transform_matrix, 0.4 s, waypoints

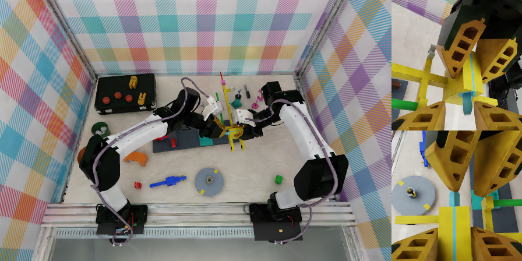R 253 -145 223, -3 70 -71, 99 12 7, 24. L 260 -94 230, -9 -90 -43, -89 -12 43, 24. Camera -163 1 960, 50 1 -87, -1 -100 -1
right matrix: -0.138 0.990 -0.032 0.253 0.700 0.121 0.704 -0.145 0.701 0.075 -0.710 0.223; gripper: 0.024
left matrix: 0.439 -0.894 -0.088 0.260 -0.421 -0.118 -0.900 -0.094 0.794 0.432 -0.428 0.230; gripper: 0.024

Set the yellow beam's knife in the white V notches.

right gripper: 0.000
left matrix: 0.446 -0.888 -0.114 0.253 -0.438 -0.105 -0.893 -0.065 0.781 0.448 -0.436 0.241
